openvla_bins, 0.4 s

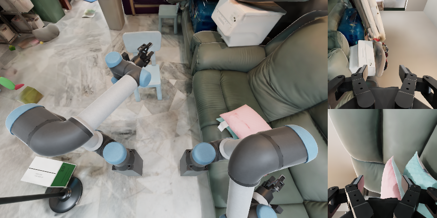R 625 381 796, 79 -53 30, 0 49 87, 68. L -77 -355 859, 59 -75 30, -4 -40 -92, 58. Camera 1494, 0 -49 -87

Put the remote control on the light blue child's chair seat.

128 128 128 128 128 128 205 80 134 107 128 117 110 175
